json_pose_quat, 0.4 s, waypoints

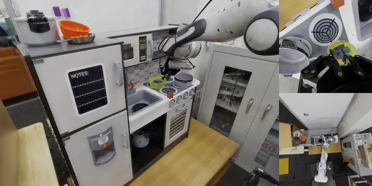R 795 -259 77, 37 0 -93, 49 85 20, 27. Camera 221 457 469, 67 -57 -48, -66 -75 -3
{"arm": {"position": [0.795, -0.259, 0.077], "rotation": [0.182, 0.269, 0.944, 0.052], "gripper": 0.027}}

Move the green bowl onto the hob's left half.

{"arm": {"position": [0.805, -0.297, 0.083], "rotation": [0.180, 0.324, 0.927, 0.056]}}
